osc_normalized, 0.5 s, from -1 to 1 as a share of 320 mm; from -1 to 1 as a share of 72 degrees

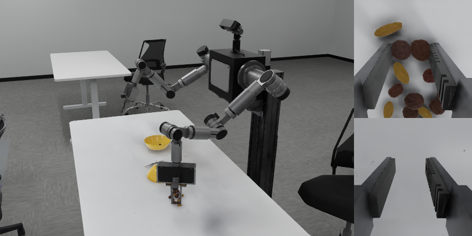R 547 -388 153, 42 0 -91, -1 -100 0, 24. L 499 449 14, 1 0 -100, 90 -43 1, 28. Camera 940 1680 869, -32 -88 -34, -94 34 0

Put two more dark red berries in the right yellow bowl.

[0.000, 0.000, 0.000, 0.000, 0.000, 0.000, 0.45, 0.000, 0.000, 0.091, -0.001, -0.001, 0.001, 0.50]
